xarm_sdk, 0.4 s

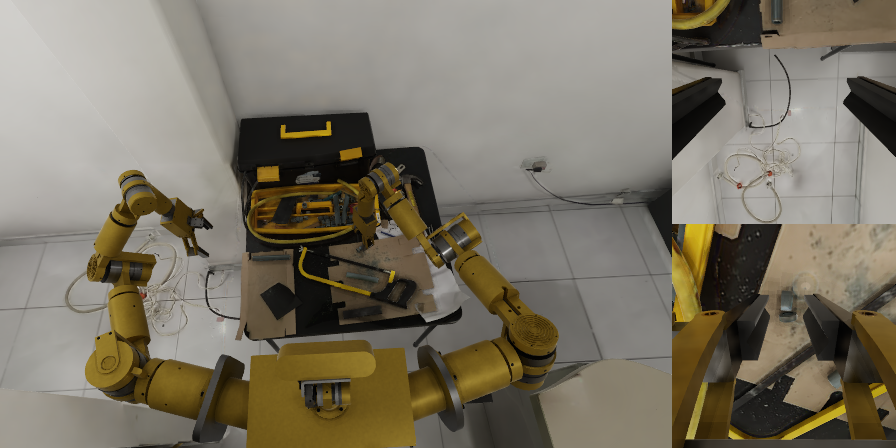R 489 -132 54, -1 0 -100, -88 -47 1, 28. L 460 387 194, -1 -21 -98, -100 2 0, 90. Camera -102 -21 1358, 46 -1 -89, -6 -100 -1
right.set_servo_cartesian([488.5, -132.5, 54.2, 179.5, 0.0, -61.8])
right.set_gripper_position(266)
left.set_servo_cartesian([460.0, 387.2, 194.3, 180.0, -12.1, -91.3])
left.set_gripper_position(837)

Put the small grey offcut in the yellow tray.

right.set_servo_cartesian([488.6, -132.8, 49.2, 179.4, 0.0, -62.3])
right.set_gripper_position(280)
left.set_servo_cartesian([459.6, 385.0, 192.6, 179.9, -12.1, -91.5])
left.set_gripper_position(850)
